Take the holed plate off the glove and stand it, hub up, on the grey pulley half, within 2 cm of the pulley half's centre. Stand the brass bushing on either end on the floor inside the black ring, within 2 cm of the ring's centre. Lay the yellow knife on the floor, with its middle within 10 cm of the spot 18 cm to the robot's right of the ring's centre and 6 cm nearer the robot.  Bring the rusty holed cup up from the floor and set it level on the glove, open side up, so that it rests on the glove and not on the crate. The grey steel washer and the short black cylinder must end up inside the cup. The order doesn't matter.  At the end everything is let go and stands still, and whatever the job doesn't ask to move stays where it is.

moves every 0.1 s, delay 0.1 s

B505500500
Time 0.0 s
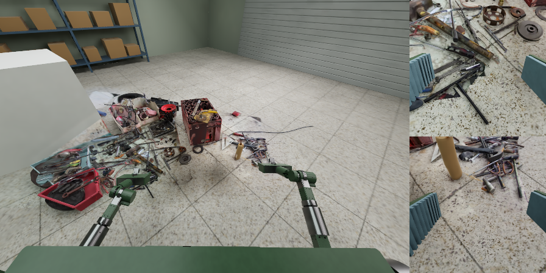C544 R600692385501570572600500498086e603656251 L399704375501567574600497501086e395658238 E500543

R502499501 L503496503 B510499500
R502499501 L503496503 B515499500
L502498502 B518499500
L502499501 B519499500
B519499500
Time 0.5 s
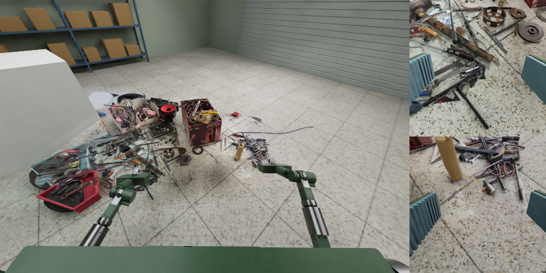C543 R603686385501570572600500498086e607650251 L403698375501567574600497501086e398652237 E500543

B519498500
B519498500
B519498500
B519498500
B519499500
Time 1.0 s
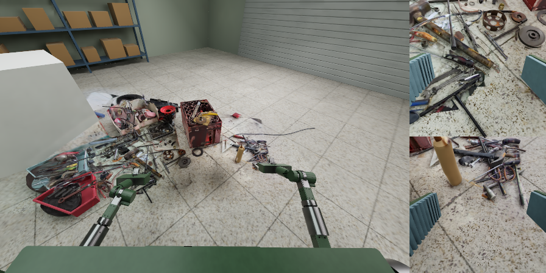C543 R601688389501570572600500498086e605652254 L401700378501567574600497502086e396654240 E500543

B519499500
B519499500
B519498500
B519498500
B519498500
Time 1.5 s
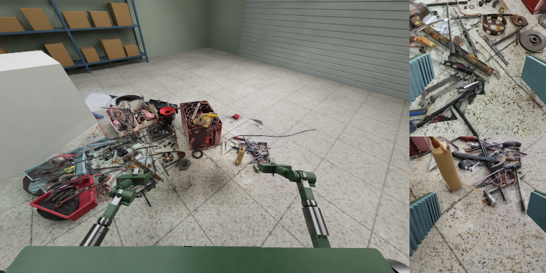C543 R603690387501570572600500498086e607654253 L403702377501567574600497502086e399656239 E500543

B519498500
B520498500
B520498500
B520498500
B519499500
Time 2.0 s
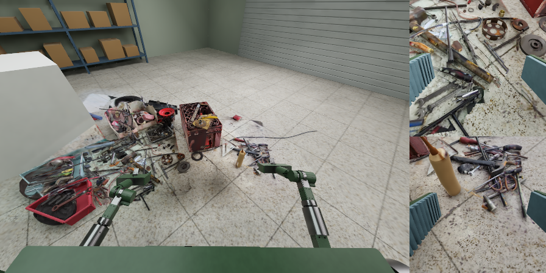C543 R601688388501570572600500499086e606652253 L401700376500567574600497502086e398654238 E500543

B519499500
B519499500
B519498500
B519498500
B519498500
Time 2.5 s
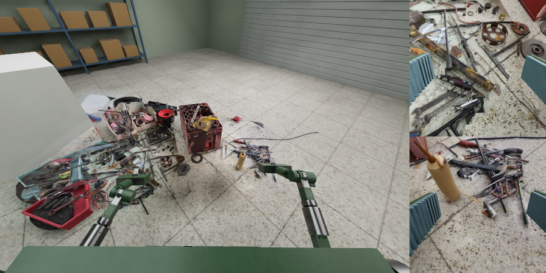C542 R604689387502570572600500497086e606652253 L403701379501567574600497500086e398655241 E500543

B519498500
B519499500
B519499500
B519499500
B519498500
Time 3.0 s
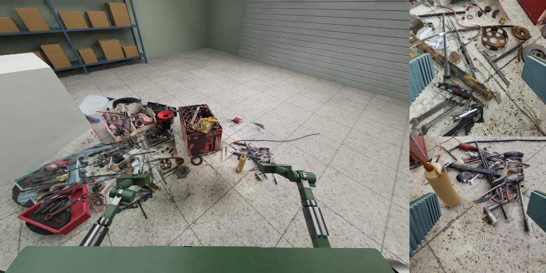C543 R598688388501570572600500499086e602652253 L398700376500567574600497502086e394654239 E500543

B519498500
B519498500
B519498500
B519498500
B519498500
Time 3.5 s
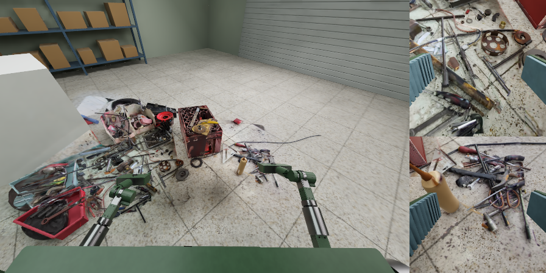C543 R601694388501570572600500499086e606657253 L401706375500567574600497502086e398659238 E500543

B519498500
B519499500
B519499500
B519499500
B519498500
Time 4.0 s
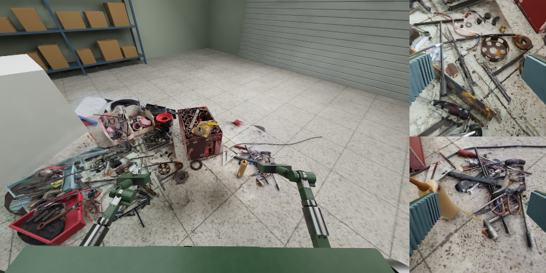C543 R606691387501570572600500498086e610655253 L406703377501567574600497501086e402657239 E500543

B519498500
B520498500
B520498500
B520499500
B519499500
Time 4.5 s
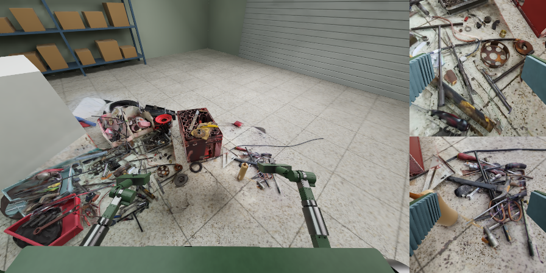C543 R606691391501570572600500499086e611654256 L406703378500567574600497502086e403656240 E500543

B519499500
B519498500
B519498500
B519498500
B519498500
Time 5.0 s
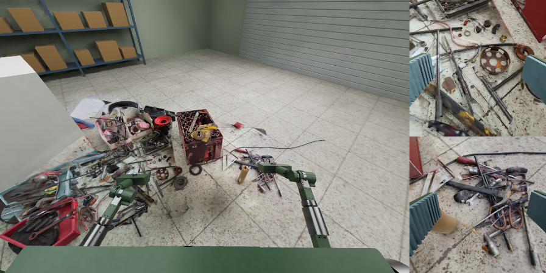C543 R603694387502570572600500498086e606658253 L403707378501567574600497501086e398660240 E500543

B519498500
B519498500
B519499500
B519499500
B519499500
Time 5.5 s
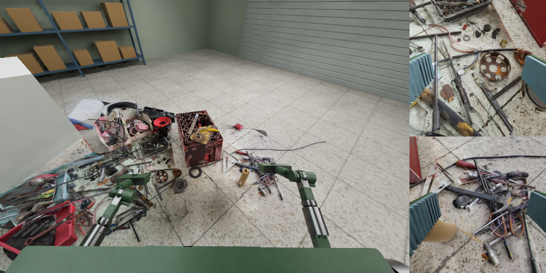C543 R600686386501570572600500498086e604650252 L400698375501567574600497502086e396652238 E500543

B519498500
B519498500
B519498500
B519498500
B519499500
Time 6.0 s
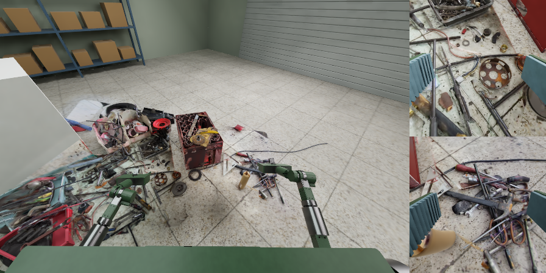C543 R603691389501570572600500498086e607655254 L403703377500567574600497502086e399657240 E500543

B519499500
B519499500
B519498500
B519498500
B519498500
